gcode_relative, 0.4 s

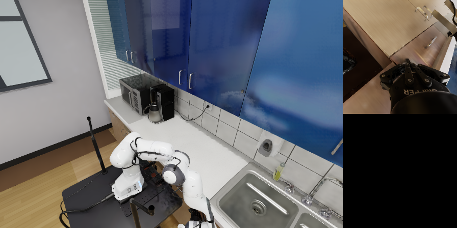R 295 -345 49, 71 62 -33, -29 68 67, 0. Camera -245 -722 1275, 53 65 -54, 77 -63 0

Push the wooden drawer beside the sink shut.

G91 G1 X-22.9 Y-12.8 Z0.5 A0.0 B-0.1 C-0.1 S40.0
